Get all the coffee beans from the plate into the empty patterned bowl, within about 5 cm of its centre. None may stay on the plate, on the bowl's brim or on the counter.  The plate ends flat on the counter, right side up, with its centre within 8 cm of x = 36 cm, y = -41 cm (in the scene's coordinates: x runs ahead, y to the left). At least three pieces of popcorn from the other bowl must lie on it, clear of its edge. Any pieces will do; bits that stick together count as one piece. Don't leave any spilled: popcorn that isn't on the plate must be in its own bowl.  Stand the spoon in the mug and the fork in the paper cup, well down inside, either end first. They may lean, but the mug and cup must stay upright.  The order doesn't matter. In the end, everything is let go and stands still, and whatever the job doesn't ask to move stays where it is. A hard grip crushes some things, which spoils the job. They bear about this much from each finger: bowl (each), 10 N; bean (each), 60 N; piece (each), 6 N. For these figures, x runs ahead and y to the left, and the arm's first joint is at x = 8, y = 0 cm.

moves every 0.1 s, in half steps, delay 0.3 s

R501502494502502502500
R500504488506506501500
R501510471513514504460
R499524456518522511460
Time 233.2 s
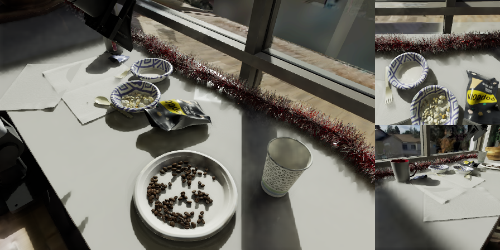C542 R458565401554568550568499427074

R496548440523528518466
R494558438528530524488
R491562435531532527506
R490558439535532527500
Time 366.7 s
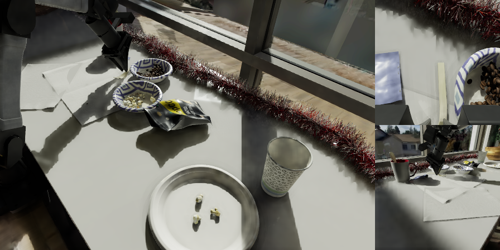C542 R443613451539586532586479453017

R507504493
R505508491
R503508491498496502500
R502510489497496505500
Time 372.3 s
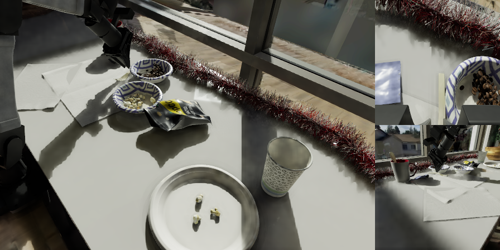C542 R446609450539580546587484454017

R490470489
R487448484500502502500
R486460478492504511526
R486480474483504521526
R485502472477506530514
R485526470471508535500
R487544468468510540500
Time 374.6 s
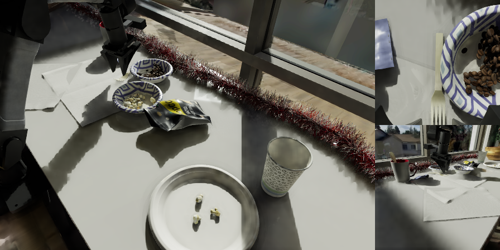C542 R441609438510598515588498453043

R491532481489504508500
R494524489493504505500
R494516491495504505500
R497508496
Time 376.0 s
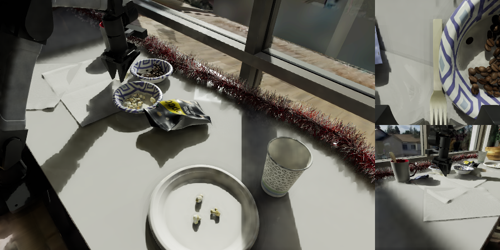C542 R440614435506599510587500450035

hold
hold
hold
R500498502502500498495
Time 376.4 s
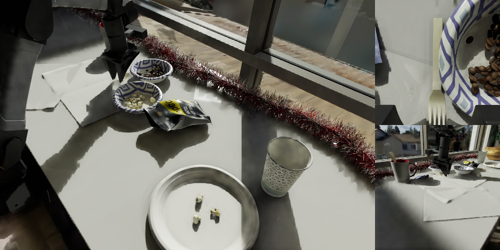C542 R440614435506599510587500450030

R500498502502500498495
R500498502500500500490
R502498502500500500490
R502498502502500500490
R500498502502500498490
R500498502502500498495
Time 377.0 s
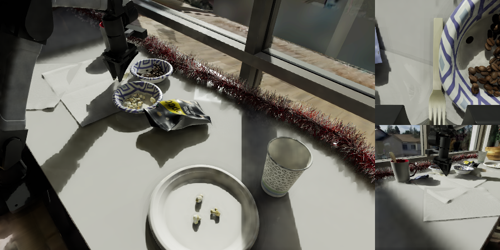C542 R440614435506599510587500450021

R500498502500500500495
R500486500504498499495
R498474500506498497505
R486470490506488497500
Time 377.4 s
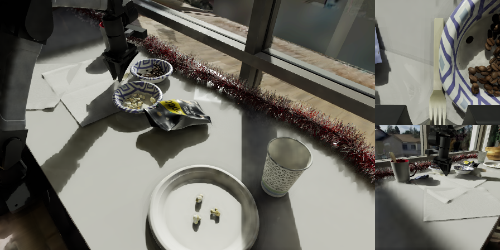C542 R440614435506599510587500450019

R476466480506480497500
R467468471506474497500
R464470478506472497500
R466476481506474499500
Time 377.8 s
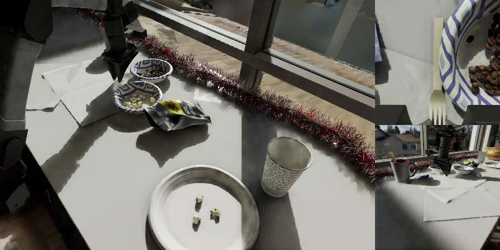C542 R439614434506599509588499452020

R476480488506480499500
R482484489506486499500
R485486492506490499500
R483488493506492499500
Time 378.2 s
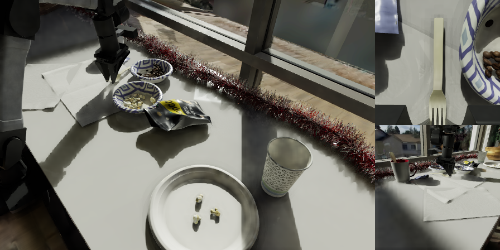C542 R435613430505599509593499463020

R483488495506492499500
R483492495504494501500
R483496495
R485496494
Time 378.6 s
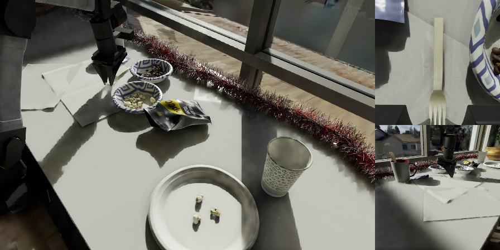C542 R433614428505599509594499467020

R485496494
R485496496
R485494496
R487494496
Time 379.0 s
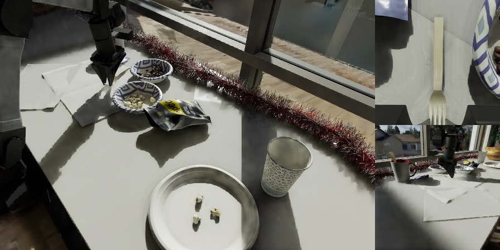C542 R433614428505599510595498468020

R487494496
R487494496
R492494499
R496494501
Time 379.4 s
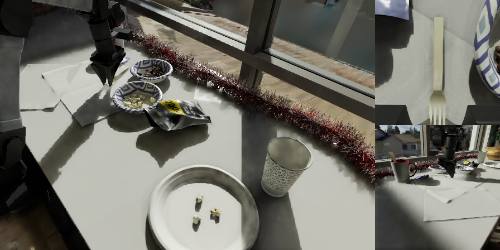C542 R433614428505599510595499468020

R500494500
R502494502
R502494502
R504494501
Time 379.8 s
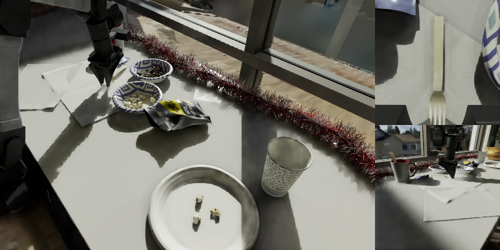C542 R431614427503599510595500469020

R504494501
R504496501
R504498501
hold
hold
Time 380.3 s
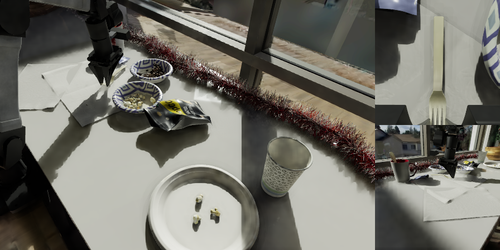C542 R431614427503599511595500469020

hold
hold
R502498502500500498516
R502498502500500498516
R502498502500500500510
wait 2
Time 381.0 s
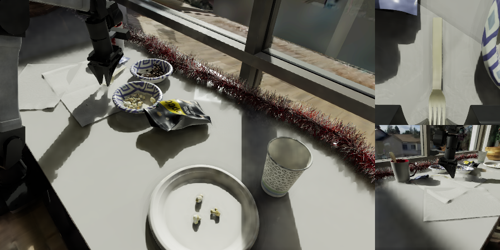C542 R431614427503599511595500470031

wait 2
R504496512
R508496521
R512490535
R512494538
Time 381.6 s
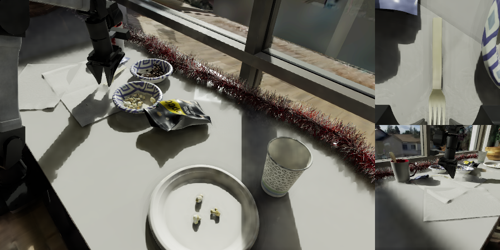C542 R431613427503599511595500470035

R516510550492502501500
R518520558490502502500
R511528545492502501500
R509532541492502501500
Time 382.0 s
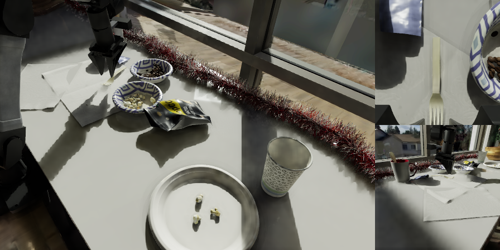C542 R433607433505599514595500470035

R508530535490504502500
R511532541492504501500
R507534527490504502500
R504538522490504502500
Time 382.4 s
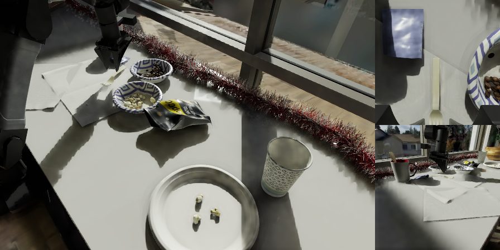C542 R436606441504599513595500470035

R503540520492504501500
R501542520492504501500
R500542514490504502500
R497546509490504502500
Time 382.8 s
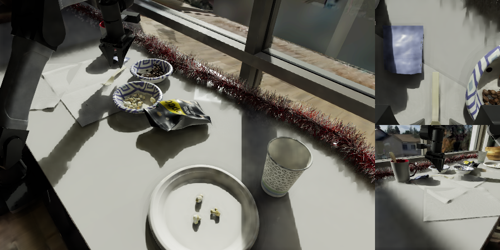C542 R438607446504599512595500470035

R497550505490504502500
R496550501490504502500
R496550501490504502500
R496548499492504501500
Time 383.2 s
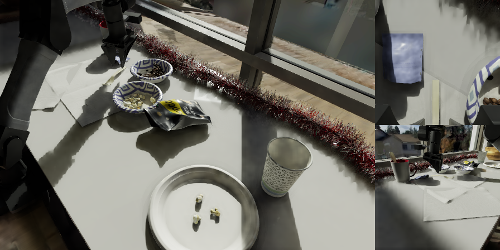C542 R438608448504599512595500470035

R495548497490504502500
R494546491488504502500
R494542491488504502500
R494542491488504502500
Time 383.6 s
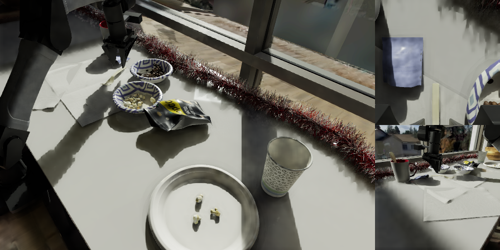C542 R439609449504599514595500470035

R495538493490502502500
R495532495492502501500
R497518496
R500504500
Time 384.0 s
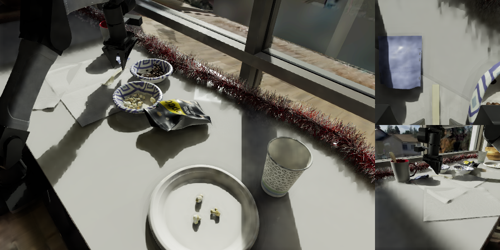C542 R438612449504599511595500469035

hold
hold
hold
hold
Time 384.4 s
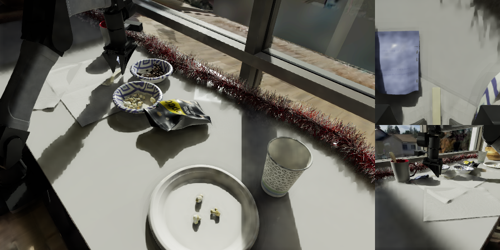C542 R438615448504600508595499468035

hold
R500498500500500500493
R500498500500500500493
R500498500500500500487
R500498502500500500487
R500498502500500500488
R500498502500500500492
R500498502500500500492
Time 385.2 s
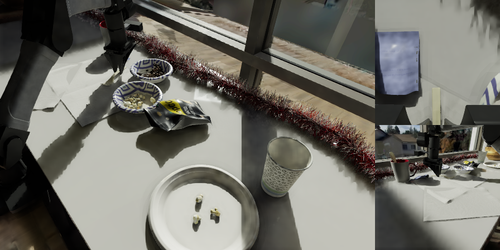C542 R438615448504600508595499468016

R500498502500500500494
R500498502500500500495
R500498502502500500495
R503496506
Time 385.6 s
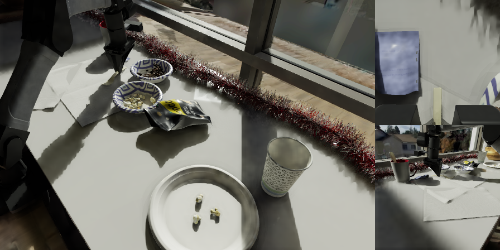C542 R438615448504600508595499468009

R503494508
R504464510508504497491
R503438506512508496491
R505426493513518494491
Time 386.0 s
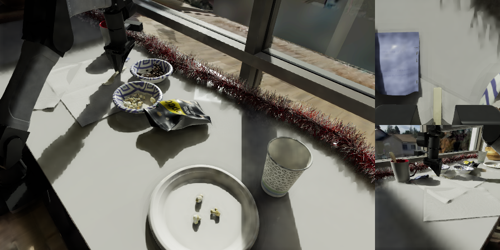C542 R438614448504600508595499468009

R510418484515526493491
R524414460516530489491
R535412442518532487491
R541424443516528485491
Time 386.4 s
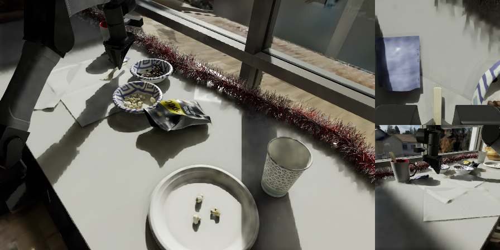C542 R438609449505599510593499463009

R548438433512526486491
R547454427508524487491
R549460417506524487491
R538462437506518489491
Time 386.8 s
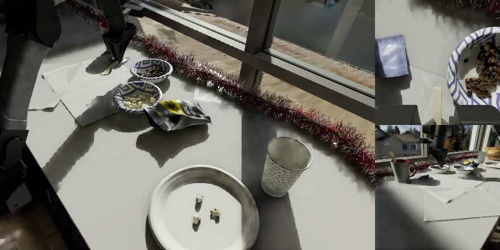C542 R442600443512598516588497452009

R540458437508518487491
R542458432510518484491
R545456418508522485491
R536460433506518487491
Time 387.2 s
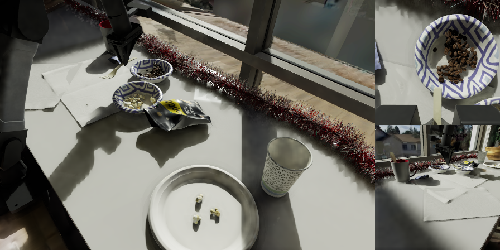C542 R449597433519597515582493443009

R538460435508516487491
R539464431510518484491
R543464418510520484491
R533466432506516487491
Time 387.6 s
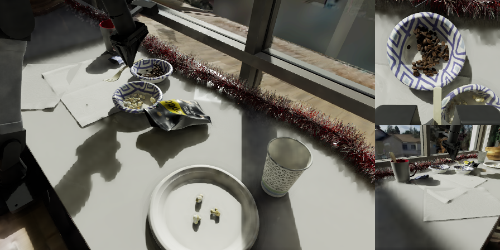C542 R455594424526595515575490435009

R533464432508514485491
R535468429508514485491
R541466416509518482491
R533468430506514485491
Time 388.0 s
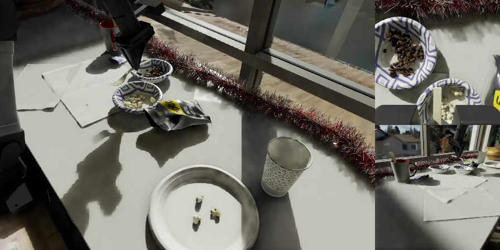C542 R462590414534593516567488427009

R531466430506512485491
R533468428508512485491
R539468415509516482491
R527472431506512485491
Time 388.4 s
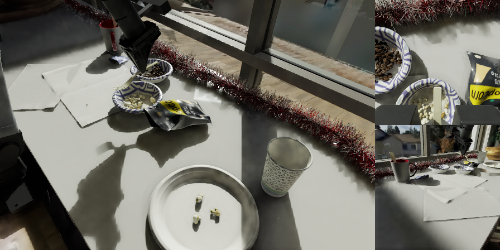C542 R469587405542589516559487420009

R523472433506510485491
R529474428506512485491
R535472415507516483491
R523474433506510487491
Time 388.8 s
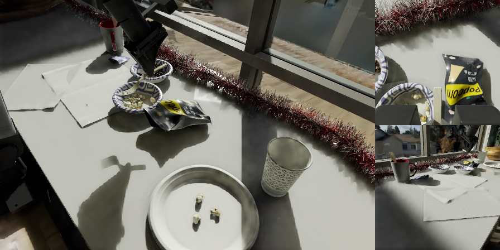C542 R475584396549586515550487415009

R520472436506508487491
R523474433508510485491
R532472422510514484491
R516476439508508489491
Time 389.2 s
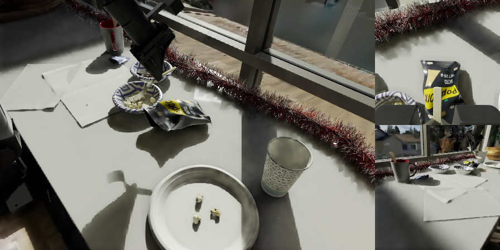C542 R482581386556582513541486410009

R515476443508508489491
R519476442510508486491
R529474428510512484491
R515480443506508489491
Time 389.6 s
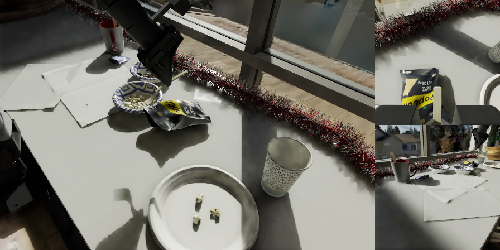C542 R489577375564576510530486406009

R516480447506506489491
R523476445510508486491
R533472432512512484491
R521478446508508489491
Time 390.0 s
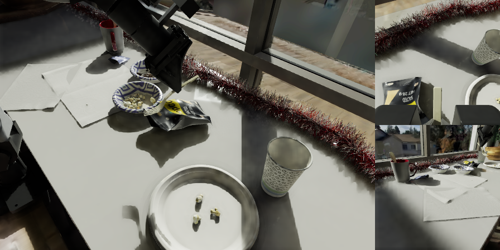C542 R495575366569572506521488403009

R522476450508506487491
R528472447508508485491
R534470434509512482491
R524478449506508487491
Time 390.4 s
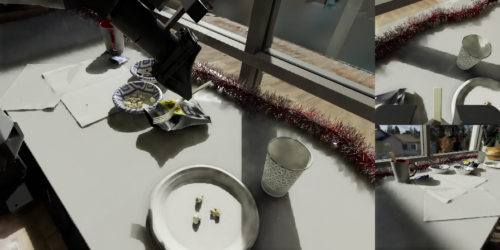C542 R501572356574567503512491401009

R524480460506506489491
R523482466507504491491
R526478463508506489491
R523476466506506489491
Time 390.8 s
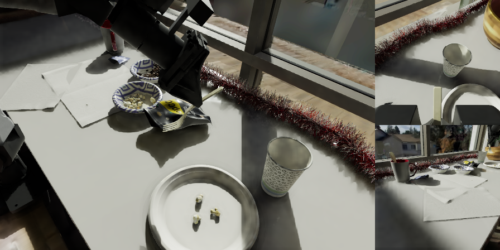C542 R506569347579562498503493400009

R518474477506504489491
R517476481506502489491
R512480488507500491491
R510482486507500493491
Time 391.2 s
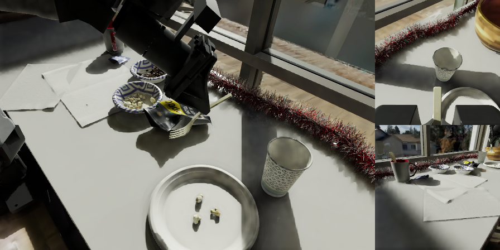C542 R509569341580560496499495400009

R510480486505502493491
R512480484505502491491
R512478484505502491491
R510482484505502491491
